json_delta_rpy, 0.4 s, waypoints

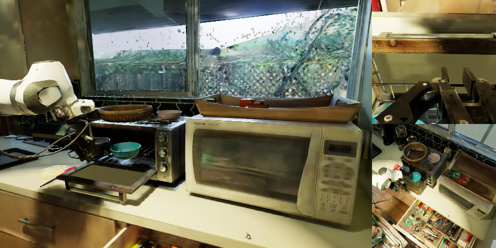R 536 93 167, 31 3 -95, -12 99 -1, 27. Camera 25 -605 436, 86 48 -19, 48 -88 -1

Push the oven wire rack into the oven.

{"arm": {"position": {"x": 36.2, "y": -12.7, "z": -35.6}, "rotation": {"roll": 1.5, "pitch": -4.2, "yaw": 0.9}}}
